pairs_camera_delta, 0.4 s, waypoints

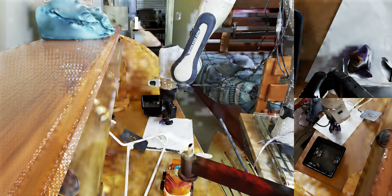R 94 103 995, 1 92 39, 33 36 -87, 59. Camera 512, 0 -92 -39

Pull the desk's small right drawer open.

position x=-19 y=-97 z=-29 rotation rx=-1.3 ry=-1.1 rz=+6.6 grip=-1
